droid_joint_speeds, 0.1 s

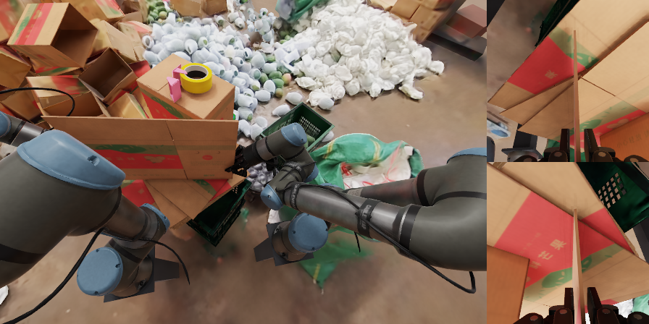R joints -52 -72 -151 -14 117 144, 294 -92 850, 8 64 -77, -99 13 0, 16. L joints -43 -86 -113 -107 70 -27, 354 355 893, -10 -63 -77, 99 -16 0, 16. Camera -62 -18 1569, 45 -17 -87, -18 -98 9

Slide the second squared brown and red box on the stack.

[0.03, -0.02, 0.00, 0.05, -0.01, 0.03, 0.81, 0.01, -0.01, -0.13, 0.15, -0.03, -0.03, 0.82]
